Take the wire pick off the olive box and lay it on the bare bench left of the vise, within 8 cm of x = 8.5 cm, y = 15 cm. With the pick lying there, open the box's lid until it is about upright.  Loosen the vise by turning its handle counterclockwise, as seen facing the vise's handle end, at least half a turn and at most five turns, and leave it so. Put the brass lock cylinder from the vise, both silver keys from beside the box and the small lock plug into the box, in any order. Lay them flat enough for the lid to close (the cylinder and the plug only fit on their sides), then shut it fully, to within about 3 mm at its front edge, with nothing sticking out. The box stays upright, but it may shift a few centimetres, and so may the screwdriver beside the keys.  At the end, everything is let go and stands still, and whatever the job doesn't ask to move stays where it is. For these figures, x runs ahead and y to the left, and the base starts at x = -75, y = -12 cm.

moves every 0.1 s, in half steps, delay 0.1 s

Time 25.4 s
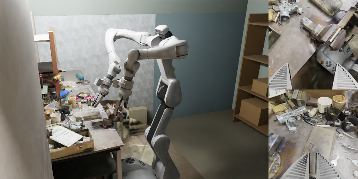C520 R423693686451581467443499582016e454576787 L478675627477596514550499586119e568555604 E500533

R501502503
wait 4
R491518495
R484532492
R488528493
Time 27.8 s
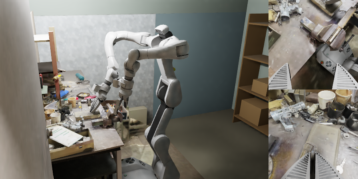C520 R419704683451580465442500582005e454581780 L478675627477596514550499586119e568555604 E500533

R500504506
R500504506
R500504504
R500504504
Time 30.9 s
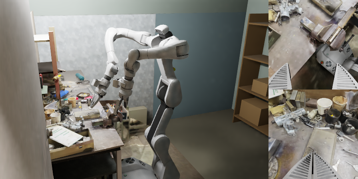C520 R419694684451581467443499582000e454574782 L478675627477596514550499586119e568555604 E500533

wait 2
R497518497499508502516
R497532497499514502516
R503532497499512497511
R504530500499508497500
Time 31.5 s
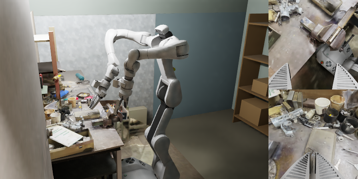C520 R418697683449581470448499585014e454577779 L478675627477596514550499586119e568555604 E500533

R500528500e498508476
R502526501500504500500e499502474
R498518499
R496514499
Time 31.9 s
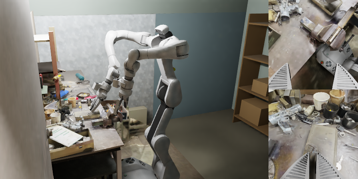C520 R418701683448580470450500586015e454579777 L478675627477596514550499586119e568555604 E500533

R499518504
R499516504
R499514504
R499514504e499496485
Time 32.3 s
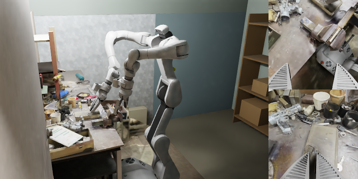C520 R418702683448580471450500587015e454580776 L478675627477596514550499586119e568555604 E500533

R499516502e500496483
R496510499
R497508503
R498508506
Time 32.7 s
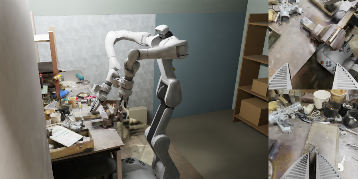C520 R419704683448580470450500586015e454579774 L478675627477596514550499586119e568555604 E500533

R498508506
R498508506
R498508506
R498508506
R500508504
R500508504
R500506504
R500506504
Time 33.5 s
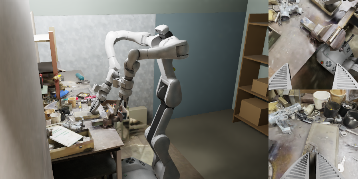C520 R418704683448580470450500587015e454579774 L478675627477596514550499586119e568555604 E500533

R500506504
R500506504
R500508504
R500504506
R499500508
R499498508
R499500508
R500502504
R499504502
R499504502503500499495e499494491
R499504502503500499495e499492491
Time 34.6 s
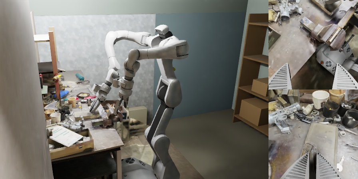C520 R418704683448580471451500587014e454579774 L478675627477596514550499586119e568555604 E500533

R500504504502500501495
R500504506502500501495
R499502508502500501495
R500502506
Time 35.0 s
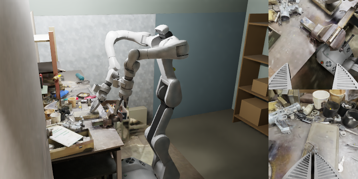C520 R418704683448580471450500587001e454578773 L478675627477596514550499586119e568555604 E500533

R500502504
R499502504
R499502504
R499502504
R499502504
R499502504
R500502504
R500502504
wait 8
R499498502
R499494502
R500480500
R498466499
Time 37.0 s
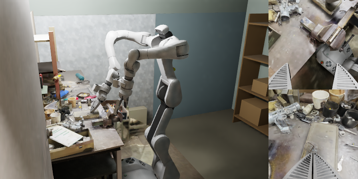C520 R418703684448581472450499587000e454577773 L478675627477596514550499586119e568555604 E500533

R498450495
R496440492
R496458492
R496480494
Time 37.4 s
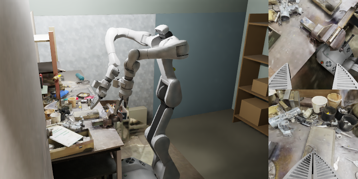C520 R418695684448580472450498587000e454572775 L478675627477596514550499586119e568555604 E500533

R500494496
R500494496
R501496496
hold
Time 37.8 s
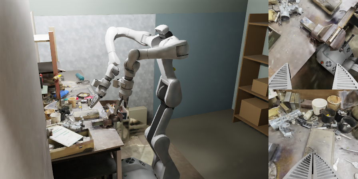C520 R418694684448580471450499587000e454571775 L478675627477596514550499586119e568555604 E500533

hold
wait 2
R497502497501490496533
R494502493504480495533
R484502496506472496520
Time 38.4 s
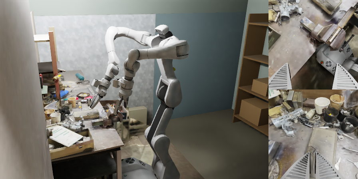C520 R419694683451582469446499584021e454569776 L478675627477596514550499586119e568555604 E500533

R486500493508468496500
R483500494508466496500
R483500494508464496500
R484504496510466497500
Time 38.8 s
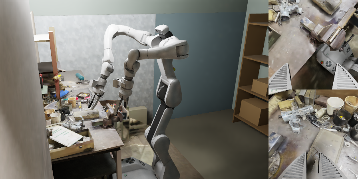C520 R417695681464585462426498567031e455565777 L478675627477596514550499586119e568555604 E500533

R485502494510466497500
R487504495508464496500
R486504497508466496500
R489504502507480498500
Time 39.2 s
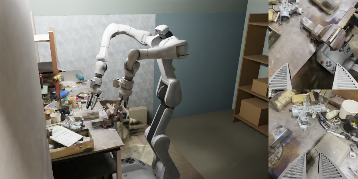C520 R416695679475588459413498550031e456563775 L478675627477596514550499586119e568555604 E500533

R489504500507480498500
R490506498508472496500
R489508500505480498500
R493512502505482498500
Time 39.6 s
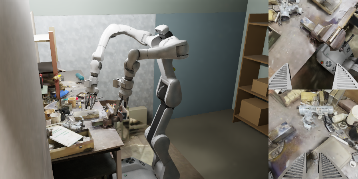C520 R414694678484590459406498534031e456563772 L478675627477596514550499586119e568555604 E500533

R497512503508478496500
R497510503505486498500
R498510506
R499510508
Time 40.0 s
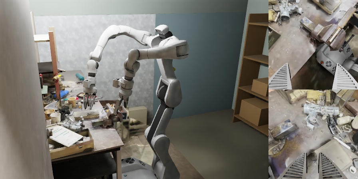C520 R414695677489591460403499525031e456564769 L478675627477596514550499586119e568555604 E500533

R498508506
R498508506
R499508504
R499504502
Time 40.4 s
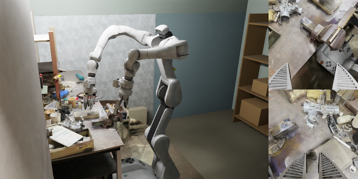C520 R413695678489591460403499525031e456565769 L478675627477596514550499586119e568555604 E500533

hold
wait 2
R499516497
R498528493
R499532491
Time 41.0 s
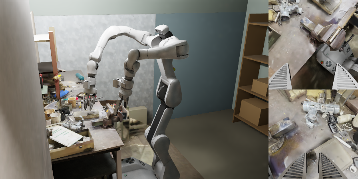C520 R413697678489591460403499525031e456566769 L478675627477596514550499586119e568555604 E500533

R498520493
R498516493
R496516492
R498516493
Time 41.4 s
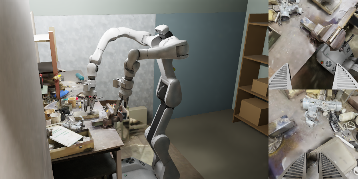C520 R413702677489591461403499525031e455570767 L478675627477596514550499586119e568555604 E500533

R498512493
R498510495
R499510497
R499510497
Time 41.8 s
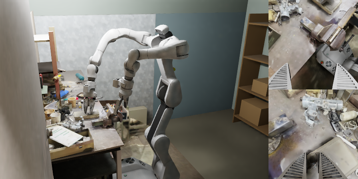C520 R413704677489591461403499525031e455571766 L478675627477596514550499586119e568555604 E500533

R497510497
R497506497
R499504497
R500506500
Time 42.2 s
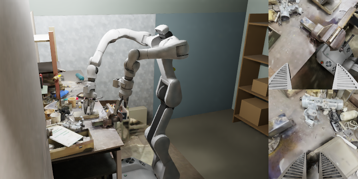C520 R413704676489591460403499525031e455572766 L478675627477596514550499586119e568555604 E500533

R500504500
R500504500
R500504500
R500504500
R500504500
R502504501
R500504500
R500504500
R500504500
R500504500
R500504500500500500495
R502504501500500500495
R502504501500500500491
R503504499500500500491
R504504500501500498491
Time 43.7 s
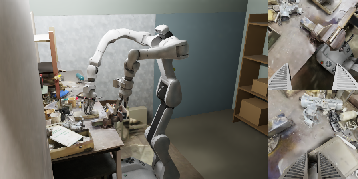C520 R413704676488591460403499525023e455572766 L478675627477596514550499586119e568555604 E500533

R502504501501500498491
R502504501500500500491
R503504503500500500492
R503504503501500498495
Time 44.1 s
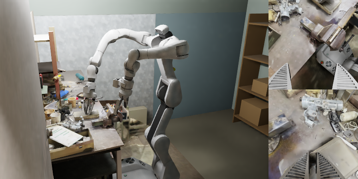C520 R413704676488591460403498525018e455572766 L478675627477596514550499586119e568555604 E500533

R501504503503500499495
R501504503503500499506
R501504503
R500504504
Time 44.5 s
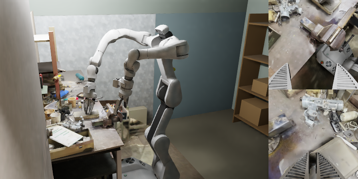C520 R413704676489591460403499524018e456572766 L478675627477596514551499586119e568555604 E500533

R501504503
R501504503
R501504503
R501504503
R501504503
R501504503
R501504503
R501504503
R501504503
R501504503
R501484503
R500462500
R497446497
R495438492
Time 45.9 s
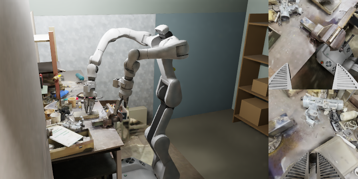C520 R413701677489592462403499524018e456570766 L478675627477596514550499586119e568555604 E500533

R496458492
R495480492
R498492493
R498494493
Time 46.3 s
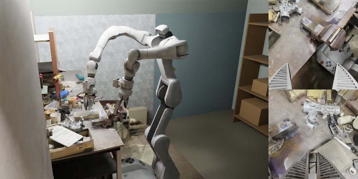C520 R413696677489592461403499524018e456565767 L478675627477596514550499586119e568555604 E500533

R498494493
R498494493
R498494495
R499496497
hold
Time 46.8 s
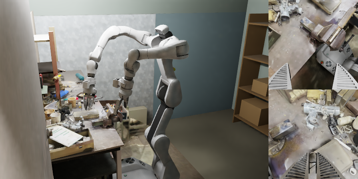C520 R413695676489591461403499524018e456565767 L478675627477596514550499586119e568555604 E500533

hold
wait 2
R511488476497502501500
R523476451495504502500
R520482465
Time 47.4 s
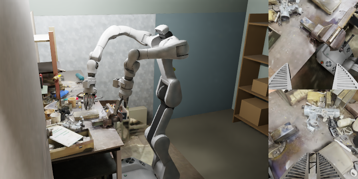C520 R414693672488591460403499526018e456564766 L478675627477596514550499586119e568555604 E500533

R521484467497500501500
R522480459
R524478453497502501500
R517482466
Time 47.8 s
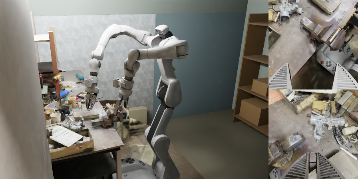C520 R419688664487590457404499527018e457563763 L478675627477596514550499586119e568555604 E500533

R511492483
R507494486498500499500
R508494484
R509492482
